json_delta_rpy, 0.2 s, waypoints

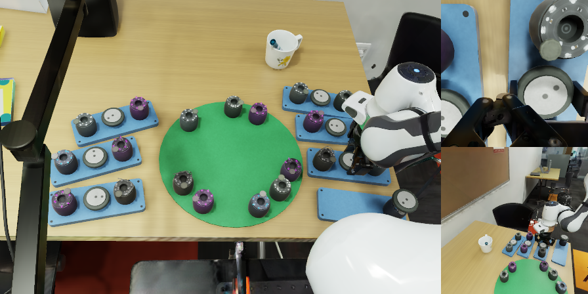R 480 -242 25, 0 0 -100, -99 11 0, 60. Camera -12 202 877, 53 -10 -84, -5 -100 9

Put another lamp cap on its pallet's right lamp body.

{"arm": {"position": {"x": -3.2, "y": 1.2, "z": 17.1}, "rotation": {"roll": 0.0, "pitch": 0.1, "yaw": 0.1}, "grip": 0.24}}
